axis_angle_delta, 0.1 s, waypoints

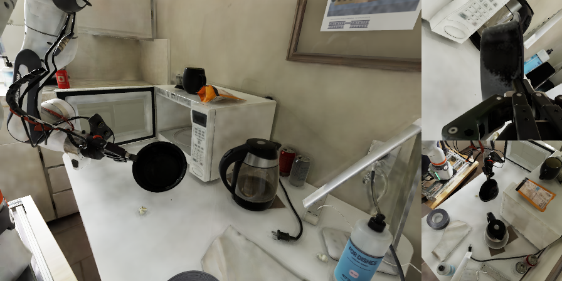R 376 118 137, 57 -80 -16, -45 -48 75, 5. Camera 69 -478 483, 70 60 -39, 67 -74 7

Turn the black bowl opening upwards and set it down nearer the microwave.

position: 1.4 2.5 -0.1; rotation: -0.56 0.65 0.52 14.6; gripper: 0.0
